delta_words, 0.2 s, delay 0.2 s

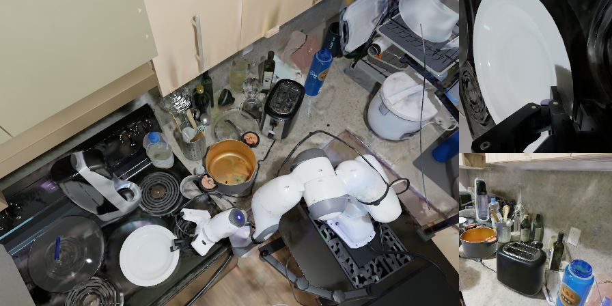R -212 1315 243, -73 66 -17, 65 75 15, 14. Camera 1344, 1 89 46, 100 -1 0

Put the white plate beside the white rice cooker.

R left 21 up 41 near 6 tipaway 0 close 14
